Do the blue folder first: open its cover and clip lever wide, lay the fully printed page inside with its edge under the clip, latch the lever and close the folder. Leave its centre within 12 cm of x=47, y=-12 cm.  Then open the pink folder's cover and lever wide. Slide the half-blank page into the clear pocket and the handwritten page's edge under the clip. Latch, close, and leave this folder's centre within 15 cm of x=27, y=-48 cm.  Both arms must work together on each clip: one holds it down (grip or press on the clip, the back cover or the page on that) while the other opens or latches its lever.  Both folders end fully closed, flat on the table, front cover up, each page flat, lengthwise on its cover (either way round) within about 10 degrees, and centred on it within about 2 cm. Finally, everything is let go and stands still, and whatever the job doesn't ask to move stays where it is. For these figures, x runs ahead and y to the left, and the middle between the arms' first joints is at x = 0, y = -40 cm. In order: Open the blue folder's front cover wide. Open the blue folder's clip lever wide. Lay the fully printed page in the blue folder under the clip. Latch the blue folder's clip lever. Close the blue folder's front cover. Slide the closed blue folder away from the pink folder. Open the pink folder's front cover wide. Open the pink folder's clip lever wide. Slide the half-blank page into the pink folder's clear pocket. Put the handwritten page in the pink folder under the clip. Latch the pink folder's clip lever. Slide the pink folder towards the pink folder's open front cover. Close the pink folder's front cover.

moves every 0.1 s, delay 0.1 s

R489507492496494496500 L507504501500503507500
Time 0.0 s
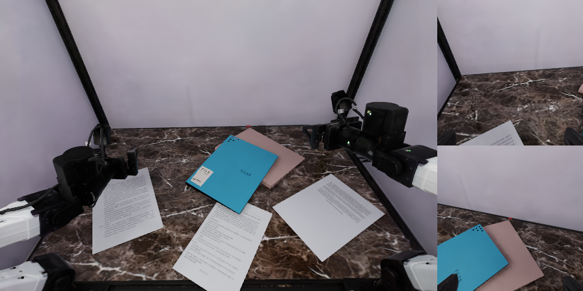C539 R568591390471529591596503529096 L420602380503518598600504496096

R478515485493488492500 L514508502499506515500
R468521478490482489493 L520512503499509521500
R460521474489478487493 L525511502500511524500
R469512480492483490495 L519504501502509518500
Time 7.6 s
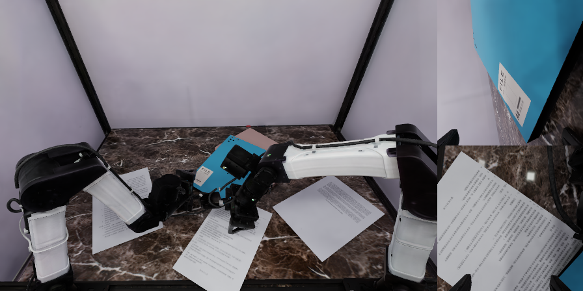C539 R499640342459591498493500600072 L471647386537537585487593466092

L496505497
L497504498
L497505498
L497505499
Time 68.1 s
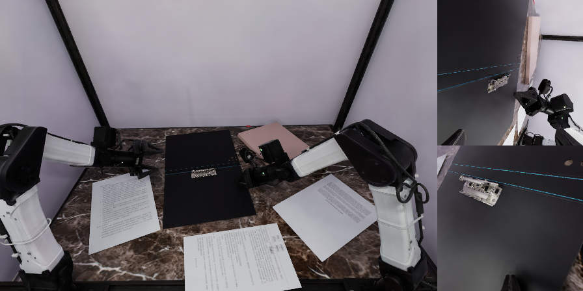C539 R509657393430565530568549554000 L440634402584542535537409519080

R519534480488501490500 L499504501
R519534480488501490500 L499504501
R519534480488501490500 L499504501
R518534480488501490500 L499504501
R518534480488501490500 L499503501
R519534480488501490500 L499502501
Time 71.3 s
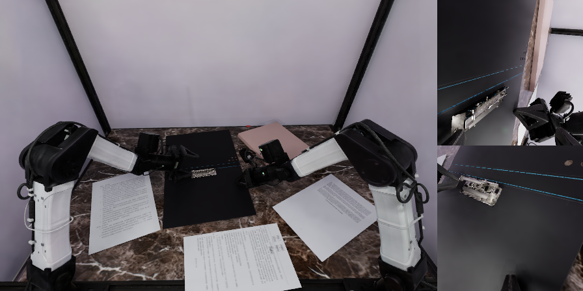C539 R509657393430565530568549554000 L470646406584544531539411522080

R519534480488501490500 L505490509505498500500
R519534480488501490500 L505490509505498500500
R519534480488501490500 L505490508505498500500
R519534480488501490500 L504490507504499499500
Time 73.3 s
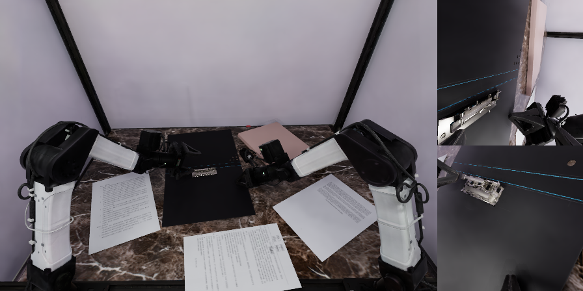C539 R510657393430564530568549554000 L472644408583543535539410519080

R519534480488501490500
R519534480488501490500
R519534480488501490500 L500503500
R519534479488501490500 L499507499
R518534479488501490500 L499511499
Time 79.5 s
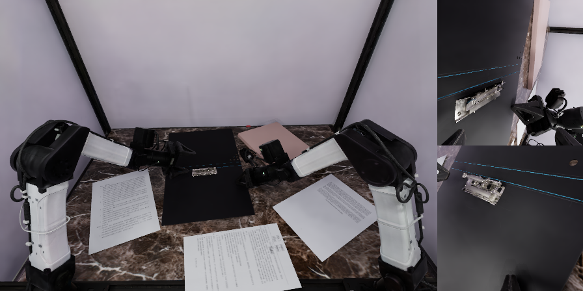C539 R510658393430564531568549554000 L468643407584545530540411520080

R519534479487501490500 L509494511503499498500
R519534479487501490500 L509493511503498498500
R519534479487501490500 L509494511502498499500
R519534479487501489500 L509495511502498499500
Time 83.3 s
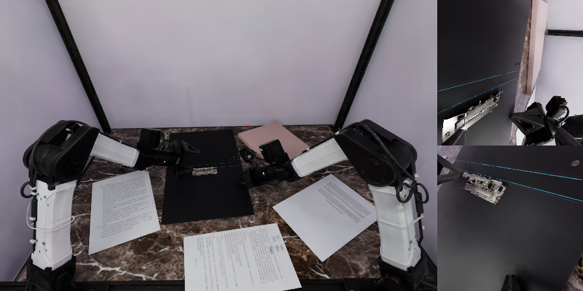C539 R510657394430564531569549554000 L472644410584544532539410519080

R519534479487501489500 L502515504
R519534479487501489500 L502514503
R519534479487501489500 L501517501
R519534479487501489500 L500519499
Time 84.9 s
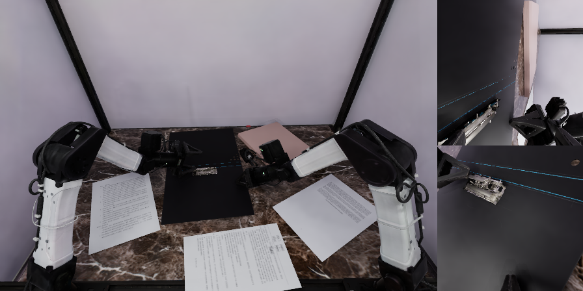C539 R510658394430564531569549554000 L473645412587537534535407512080

R519534479487501489500 L495524494493499504500
R519534479487501489500 L494515494493499504500
R519534479487501490500 L491507494493499504500
R519534479487501489500 L487499493493499505500
R519534479487501489500 L483490493493500504500
R519534479487501489500 L475482492494500504500
R519534479487501489500 L470474493496500503500
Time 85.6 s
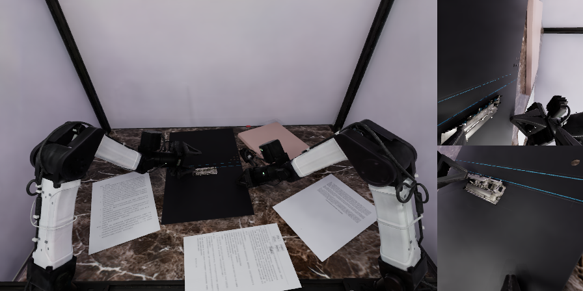C539 R510658394430564531568549554000 L472645411586540532537409515080

R519534479487501489500 L471459495
R519534479487501489500 L477446497
R519534479487501489500 L489448497505503498500
R519534479487501489500 L497455499506504497500
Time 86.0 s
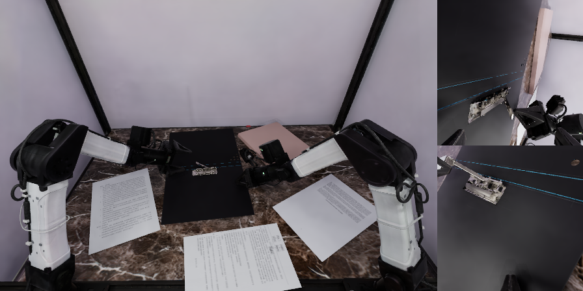C539 R510658394430564531568549554000 L462642409583547532540412524080

R519534479487501489500 L502465502507504497500
R519534479487501489500 L502470504507503497500
R519534479487501489500 L502469506508503497500
R519534479487501489500 L502468507509503497500
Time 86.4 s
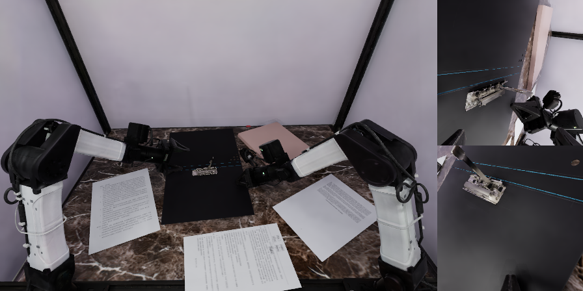C539 R510658394430564531568549554000 L462640408583547530541412526080

R519534479487501489500 L502469506509502497500
R519534479487501489500 L501475504507502498500
R519534479487501489500 L500485502504501498500
R519534479487501489500 L500496502
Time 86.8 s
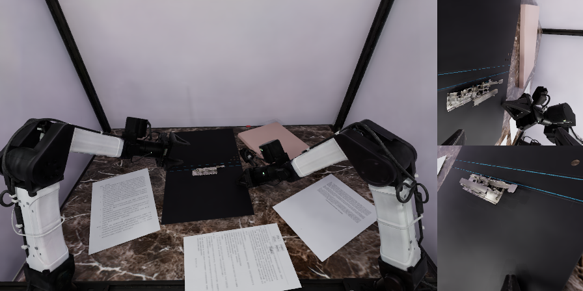C539 R510658394430564531568549554000 L463632409585543531539410518080

R519534479487501489500 L500504500
R519534479487501489500 L499506500
R519534479487501489500 L499506500
R519534479487501489500 L499506500
R519534479487501489500 L499506500
R519534479487501489500 L499506500
R519534479487501489500 L499506500
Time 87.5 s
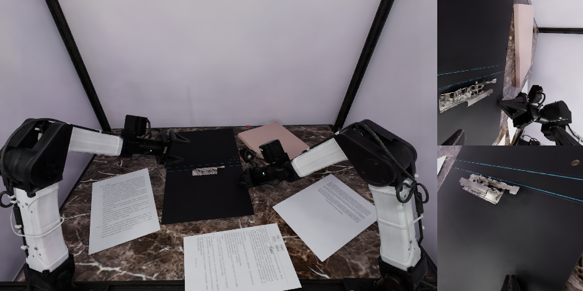C539 R510658394430564531568549554000 L463630409586542531539409516080

R519534479487501489500 L499506500
R519534479487501489500 L499507499
R519534479487501489500 L499507499
R519534479487501489500 L500507499
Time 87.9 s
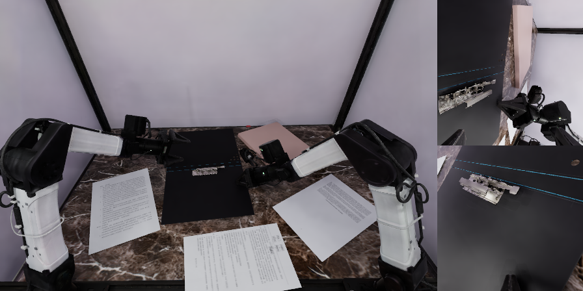C539 R510658394430564531568549554000 L463630410586541531538409516080

R519534479487501489500 L500505499
R519534479487501489500 L500504500
R519534479487501489500 L500502500
R519534479487501489500
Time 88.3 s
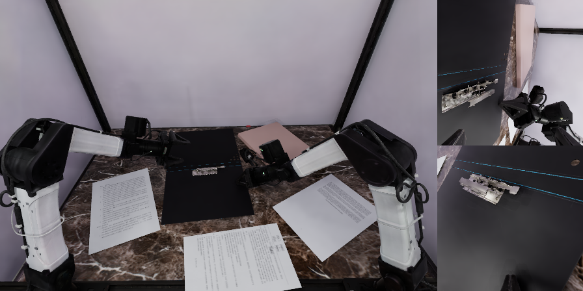C539 R510658394430564531568549554000 L463631409585542530538409517080

R519534479487501489500
R519534479487501489500
R519534479487501489500
R513524486487501489500 L494496490506502506500
R506514494487501489500 L489492479511505511500
R500504500487501490500 L483490468516507517492
R495494505490501491500 L480480464521509519492
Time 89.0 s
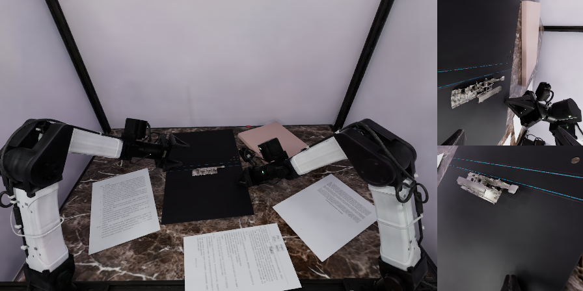C539 R509658394432567528570549552000 L462634406584546529543411515078

R497480502493501493500 L479476465523511519490
R499465500495501495500 L479482466522511519494
R499459499498500498500 L481492471516510517500
R502446504498499502514 L480499467515510517495
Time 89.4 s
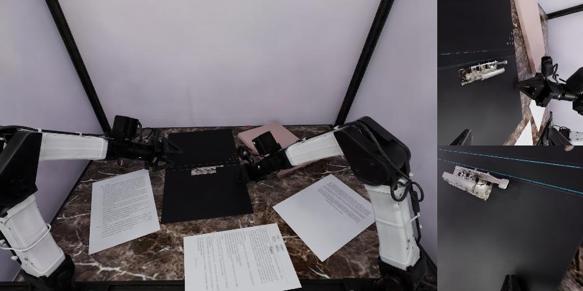C539 R510658394438576522575548546000 L457627396580552531556417494067

R504432511498498506512 L478500464515511518500
R503431514500498508510 L482499470513510515500
R511431522498497513525 L482496470514511515495
R520437525495496517525 L482497471514512515495
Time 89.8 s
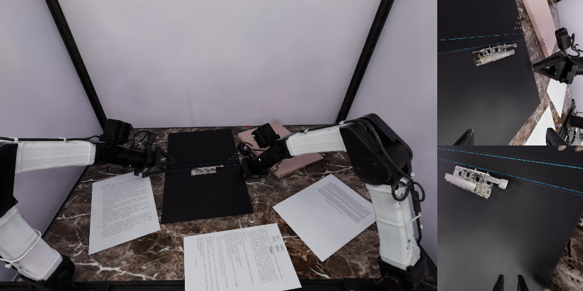C539 R512653395440579515576550541016 L451628387575558531565427480062

R519442524495494517516 L482501470512510515500
R521448526494494520524 L480501467512512515495
R521460522492493521524 L480501465512513516495
R517470515491492519516 L481503468511512515500
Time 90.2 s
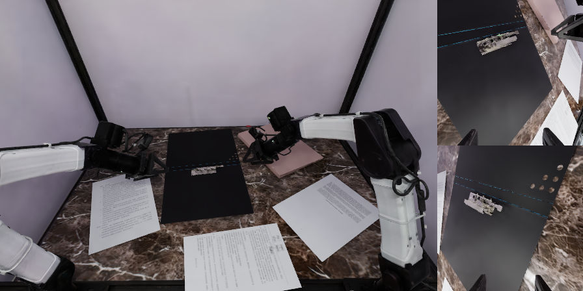C539 R521642405432572511570561536051 L447628380571563530570438465056

R520471517491493521519 L480506464511513516495
R522466520492495524518 L478508462511515517495
R516463516496495522512 L481508468509513514500
R517462518496497525500 L480508465509515515495
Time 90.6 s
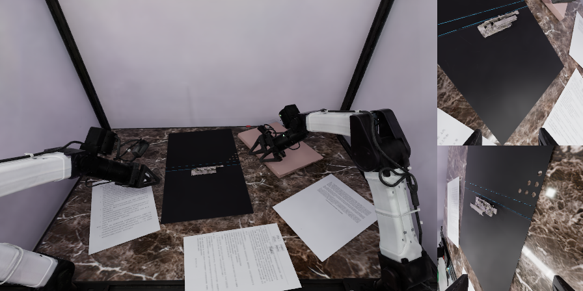C539 R529642411422563502561575527077 L442629370566569529572451451050

R517460517496498527500 L479511462510517517500
R510461514499497523500 L476514456510520519493
R504464508502497518500 L475515453511522520500
R500466503504497513500 L475517454510523519500
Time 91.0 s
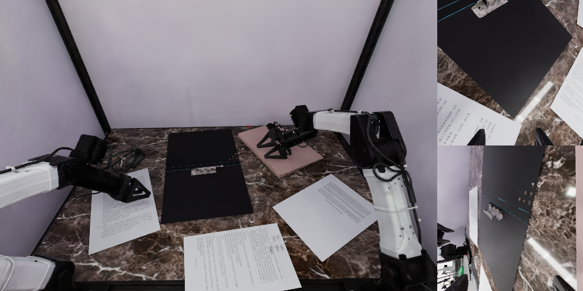C539 R535640416413550499549585519078 L436631361561574528570466437043

R496465502506496510500 L475519454509524519500
R495467502507497509500 L481516465505518515500
R496468502507497508500 L483515469504518514500
R497472502507497507500 L485514472503517512500
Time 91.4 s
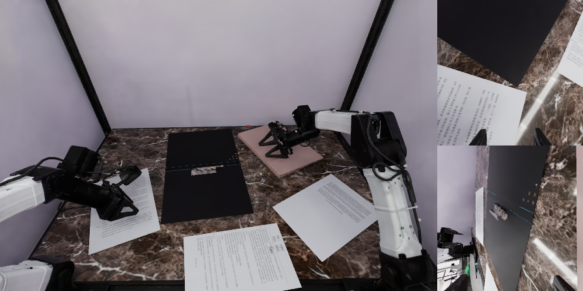C539 R535638416411546498545588518078 L430634351555580525560483422042

R498475503507498506500 L485515471503517512500
R498479503506499504500 L488511476502513509500
R499485501504500502500 L490509479502512508500
R500488501503500501500 L491509481501510507500
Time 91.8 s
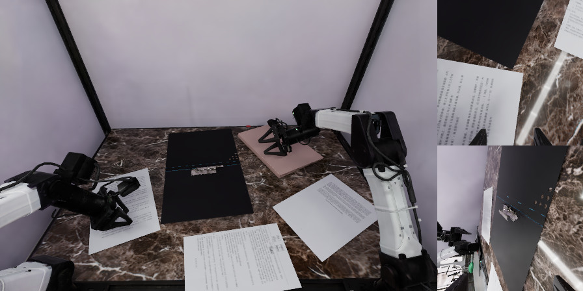C539 R534634416409541497539589522078 L427637345551583521551491414042

R501490501 L491509482501510507500
R501495500 L492508482500509507500
L492507483500508506500
R500503500 L492508483500508506500
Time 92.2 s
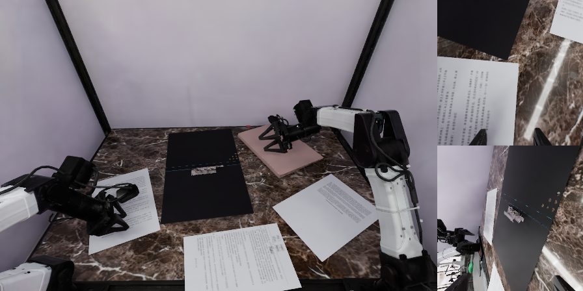C539 R534631416408540498538589525078 L426639342549585520545496411042

R500504500 L492508483500508506500
R500504500 L494507485499507505500
R500504500 L495505488499505504500
R500504500 L496504490498503503500
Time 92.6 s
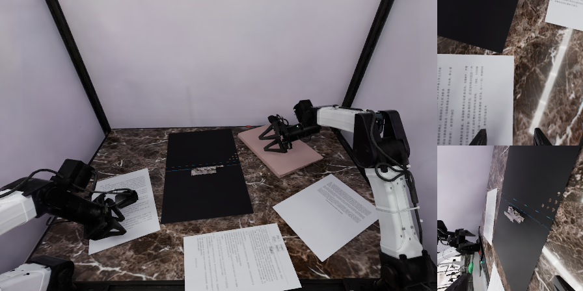C539 R534631416408540498538589525078 L425640340547586519540499408042

R501504500 L496503491498502502500
R501504500 L497503491498502502500
R501504500 L497503491497502502500
R500504500 L498502492498502502500
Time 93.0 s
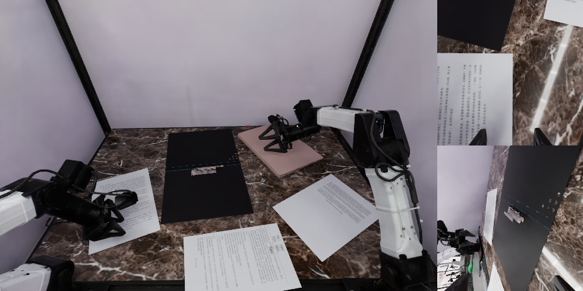C539 R534631416408540499538589525078 L424641339546587519539499408042

R500503500 L498502495
R500503500 L499501497
R501503500
R501503500
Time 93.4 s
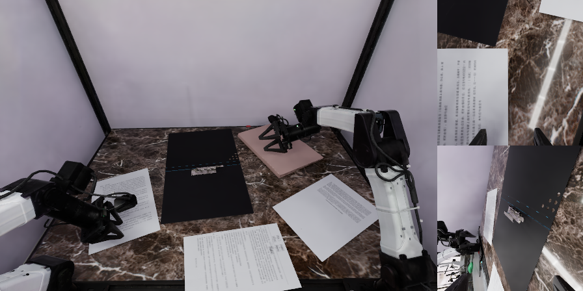C539 R534631416408540499538589525078 L423641338545588517537498407042

R501503500
R500503500
R500503500
R500503500
R500503500
R500503500
R500503500
R500503500
R500502500
R500502500
R500502500
R500502500
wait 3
L499513504
L497524506
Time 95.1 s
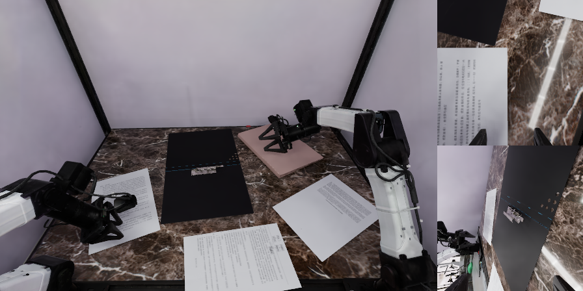C539 R534631416408540499539589525078 L423641338545588517537498407042

L498525506
L498522508502502499500
L501517511504503498500
L501516511504503498500
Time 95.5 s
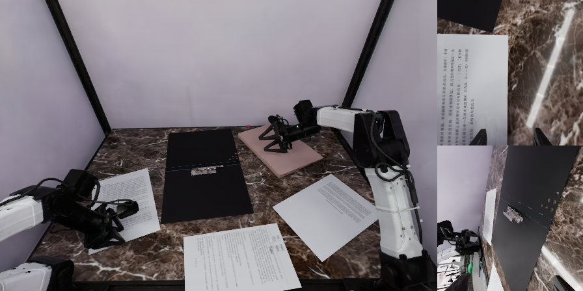C539 R534631416409540499539589524078 L422650338544589515539496408042

L502513509504503497500
L504509507504503497500
L504507506504503497500
L505505504503503497500
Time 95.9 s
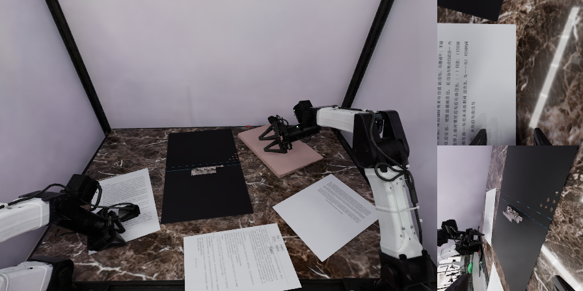C539 R534632416409540498539589524078 L421655339543589516538498408042

L505506503502503497500
L505506502501502497500
L505506502501502497500
L505503502501502497500
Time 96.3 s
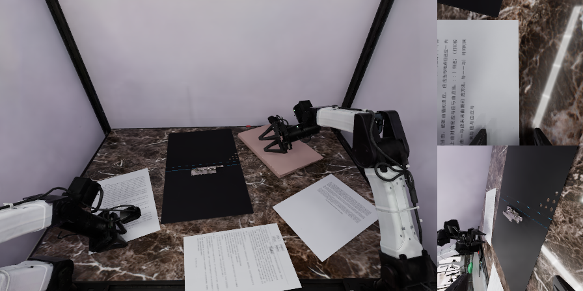C539 R534632416409540498539589524078 L421657340544588517538499407041

L504503500501502497500
L503502499500502498486
L502502497499502498486
L503502496498502499490
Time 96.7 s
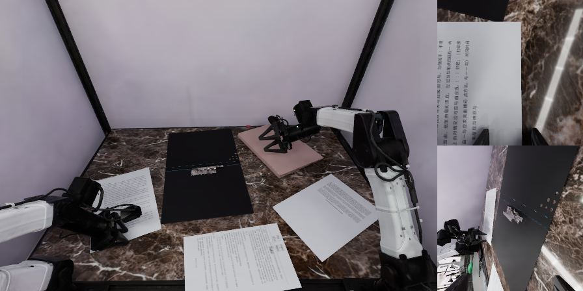C539 R534631416409540498539589524078 L422658341545587519538501407033

L502503494497502499500
L502502494498502499500
L501502495
L502501495498501499486
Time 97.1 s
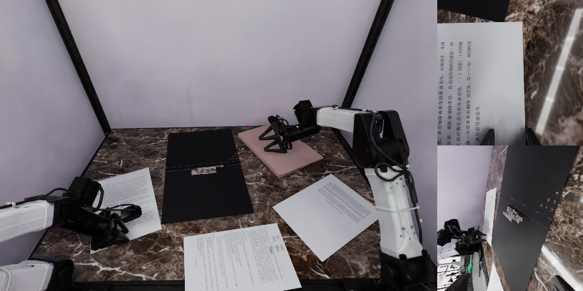C539 R534631416409540498539589524078 L422658342545587519537501407027

L502502495497500499486
L500502496498500500490
L498502500
L498501500
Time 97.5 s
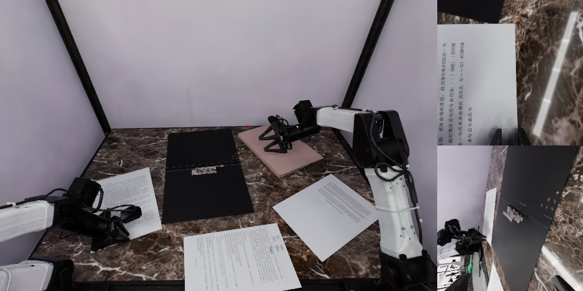C539 R534631416409540498539589524078 L423658340548586517536499407014

L498502499
L498502500500499501486
L498502499499499501486
L497502501500499502493
L497501501500499502493
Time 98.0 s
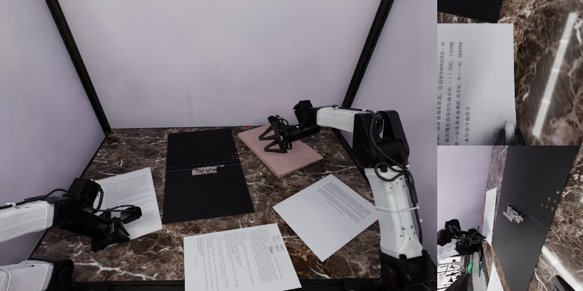C539 R534631416409540498539589524078 L423658340548586517536498407008

L497501501500499502493
L497501501
L497501501
L498501501
L498501501
hold
L498500501
L498500501
hold
L498490501
L498481502
L498471503
L499464504
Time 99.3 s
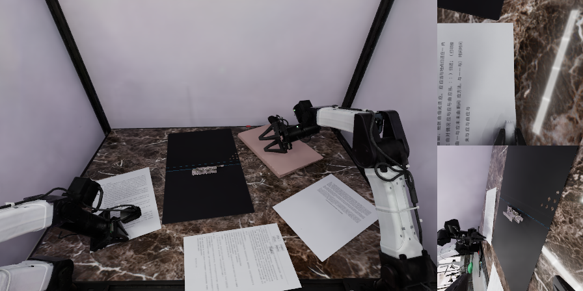C539 R534631416409540498539589524078 L422657340545588516537498407008

L508460506502498497493
L514461506502497496493
L524468506501492495493
L532472508500488494493
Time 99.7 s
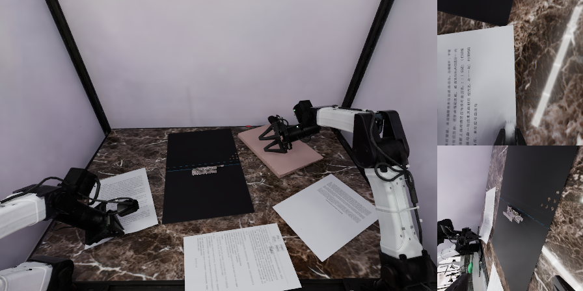C539 R534631416409540498539589524078 L421649341542589517539500408008

L539476514500481493493
L544477523501474493493
L548477533503469492493
L551478540504465491493
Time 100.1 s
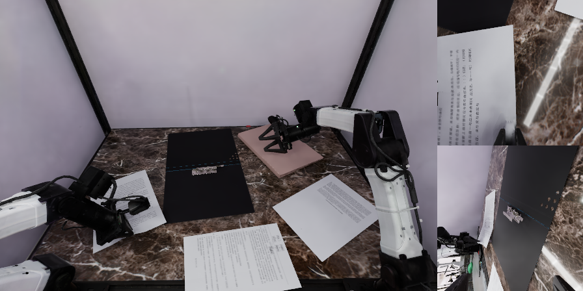C539 R534631416409540499539589524078 L430647339537591518548498412008

L551479543505463490493
L552478544506463489493
L553475545507464487493
L553475546508464486493
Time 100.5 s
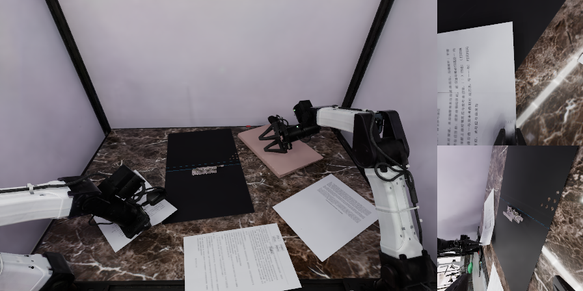C539 R534631416409540498539589524078 L441648346526593527571500430008

L550477546507465486493
L548479545507465486493
L548479546506466486493
L549480545506466486493
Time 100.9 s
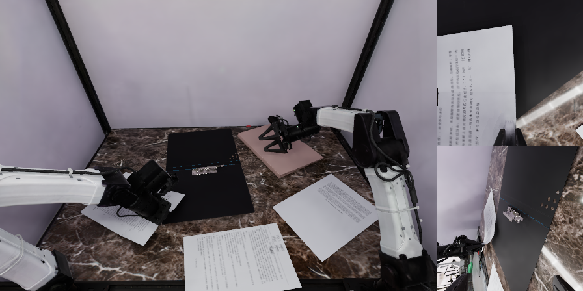C539 R534631416409540498539589524078 L451648356517591537589501455008

L550481543506467487493
L550482541505468487493
L537483528504477489493
L535485524503477489493
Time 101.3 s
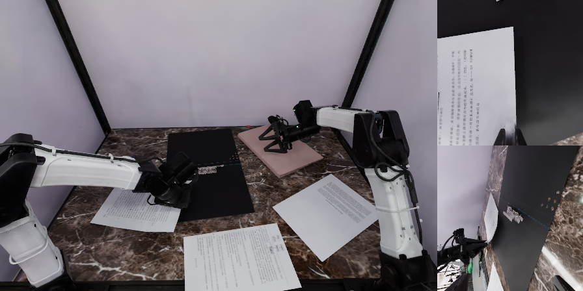C539 R534631416409540498539589524078 L464647368509589545599498483008

L536486522503475490493
L534486518502481490493
L540489515502485491493
L539492511501489492493
